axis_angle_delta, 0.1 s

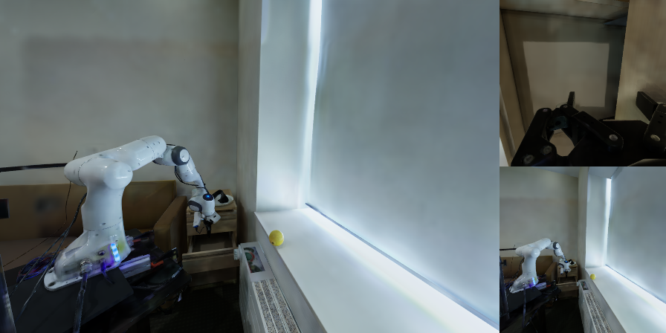R 599 163 177, 22 29 -93, 58 73 36, 89. Camera -115 -781 835, 78 61 -13, 61 -79 0

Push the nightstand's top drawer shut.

position: 0.7 0.5 0.2; rotation: 0.83 -0.54 0.15 0.9; gripper: 8.8
